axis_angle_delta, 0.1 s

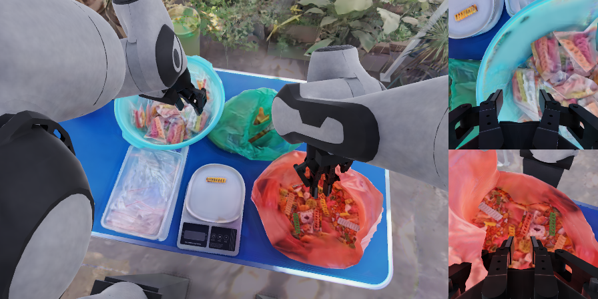R 362 -184 122, -54 -21 -81, -37 93 0, 23. L 518 176 130, -4 -20 -98, 20 96 -20, 48. Camera 145 9 793, 38 7 -92, 19 -98 0

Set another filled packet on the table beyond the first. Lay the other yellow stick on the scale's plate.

right position: 0.4 -0.6 -0.3; rotation: -0.29 0.64 -0.72 0.8; gripper: 2.3
left position: 0.7 -0.5 -0.6; rotation: -0.13 -0.07 -0.99 0.9; gripper: 4.8
